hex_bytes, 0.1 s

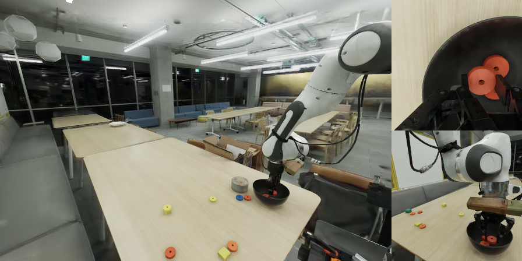R 390 501 710, 2 100 0, -74 2 -67, 35. Camera 547, 0 24 97, 100 1 0

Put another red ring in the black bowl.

8028027F5800800800FED
